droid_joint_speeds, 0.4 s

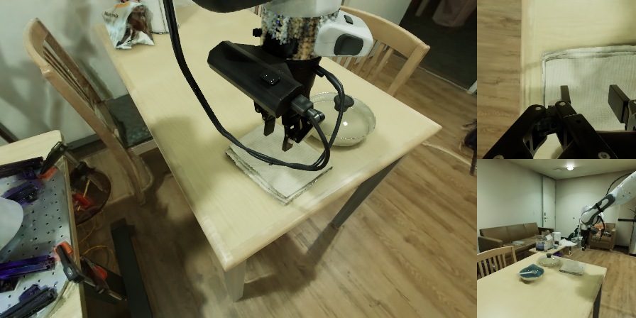R joints -11 18 -8 -112 2 131 -27, 580 -201 172, 0 -2 -100, -14 99 -2, 45. Camera 365 -423 486, 31 53 -79, 87 -50 0

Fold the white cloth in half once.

[-0.09, 0.34, 0.02, 0.28, 0.08, 0.03, -0.15, 0.49]
